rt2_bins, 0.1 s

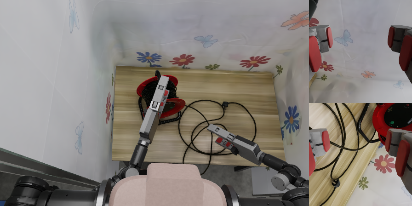R 371 -273 177, 50 62 -60, 36 48 80, 106. L 520 2 445, 95 -30 -3, 5 4 100, 106. Camera 33 43 1531, 35 0 -94, 4 -100 1

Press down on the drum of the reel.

1 128 128 128 128 128 128 1 128 128 128 128 128 128 0
